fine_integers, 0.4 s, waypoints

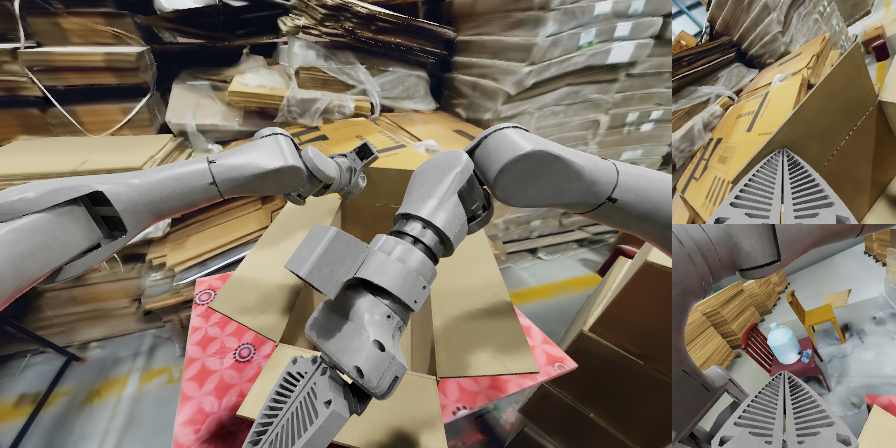R 105 98 376, -66 62 -42, 75 51 -42, 0. L 751 -51 351, 85 -36 -39, -53 -56 -64, 0. Base. Camera 46 24 661, 83 0 -55, -1 -100 -1
10518,9803,37556,-11620,-16440,-1765,0,75067,-5065,35070,-20597,13507,-16114,0,0,0,0

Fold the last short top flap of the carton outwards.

10767,10361,37105,-11620,-16440,-1765,0,83900,-6640,33798,-20634,12936,-16499,0,-5,-4,7
